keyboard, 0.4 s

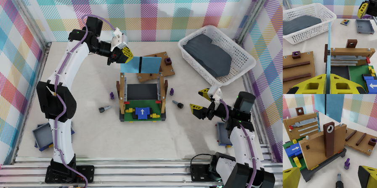R 219 776 421, -79 21 58, 59 -1 81, 68. L -54 691 580, 90 43 1, 1 -1 -100, 4. Camera 967, -1 87 50, 100 1 0

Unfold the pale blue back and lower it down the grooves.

L> d6 f8 w1 x4
